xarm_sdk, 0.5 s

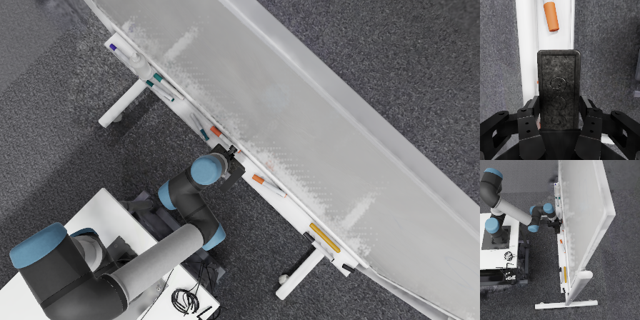R 539 33 87, 22 0 -98, -98 0 -22, 49. Camera 510 -68 1471, 5 5 -100, 69 -72 0
arm.set_servo_cartesian([538.9, 32.7, 86.7, -167.4, 0.0, -89.8])
arm.set_gripper_position(491)

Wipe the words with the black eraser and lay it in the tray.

arm.set_servo_cartesian([555.0, 32.6, 36.1, -175.7, -0.1, -88.4])
arm.set_gripper_position(90)
